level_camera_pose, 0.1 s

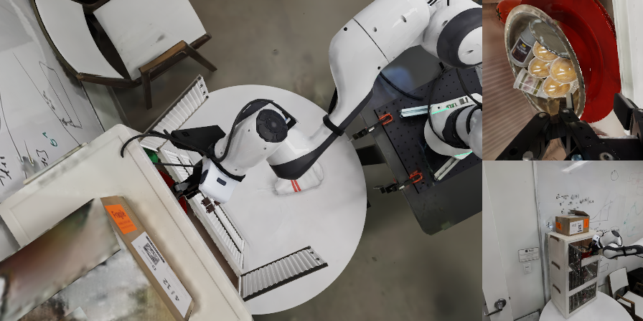R -152 960 -51, -61 67 -42, 67 73 17, 48. Camera 1602, -1 100 4, 100 1 0
R462740237439567458567573517048

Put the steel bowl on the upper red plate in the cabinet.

R478732248438568460567572519080
